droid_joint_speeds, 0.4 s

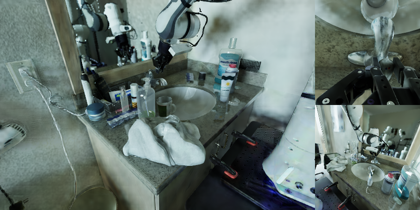R joints 1 14 -9 -121 10 154 -16, 649 -88 122, 33 0 -94, 1 100 0, 27. Camera 65 528 396, 61 -62 -50, -72 -69 -2

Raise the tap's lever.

[0.00, 0.06, 0.00, 0.18, -0.02, -0.12, 0.03, 1.00]
